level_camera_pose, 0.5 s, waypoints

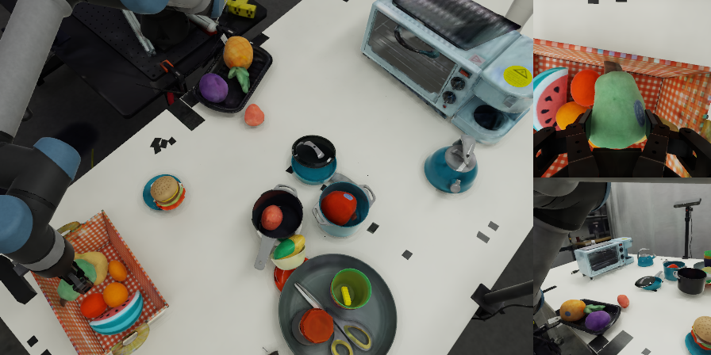R -388 872 224, 0 100 -2, -73 1 68, 54. Camera 971, 0 89 46, 100 0 0
R403718306500600498427501568054

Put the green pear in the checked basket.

R407728303500600500427500568014
